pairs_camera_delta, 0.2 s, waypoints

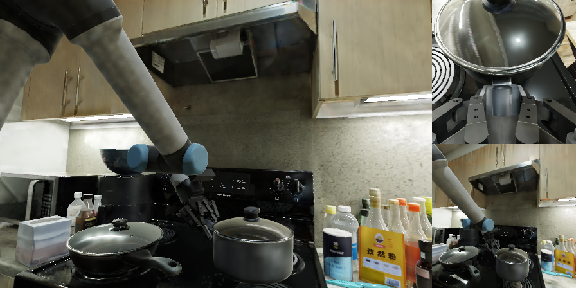R -12 240 572, 50 75 -44, -57 -9 -81, 37. Camera 303, 3 -99 10

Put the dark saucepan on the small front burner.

position x=+3 y=+1 z=-6 rotation rx=-0.3 ry=+0.7 rz=+0.2 grip=-37
